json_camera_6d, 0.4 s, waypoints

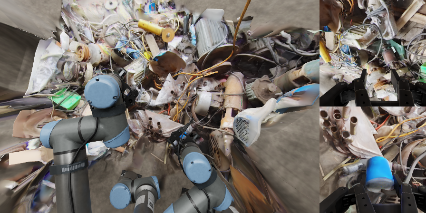R 127 163 704, 5 -6 100, 72 -69 -8, 49. L -195 -112 609, -20 -25 95, -66 75 6, 45. Camera 1009, -1 -22 -98
{"right": {"position": [0.127, 0.163, 0.704], "rotation": [-0.692, -0.722, -0.008, 0.720, -0.689, -0.082], "gripper": 0.049}, "left": {"position": [-0.195, -0.112, 0.609], "rotation": [0.725, 0.613, 0.315, -0.661, 0.748, 0.065], "gripper": 0.045}}

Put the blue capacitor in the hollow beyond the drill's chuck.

{"right": {"position": [0.049, 0.045, 0.755], "rotation": [-0.797, -0.604, -0.002, 0.601, -0.793, -0.099], "gripper": 0.009}, "left": {"position": [-0.195, -0.112, 0.609], "rotation": [0.724, 0.613, 0.315, -0.661, 0.748, 0.064], "gripper": 0.045}}
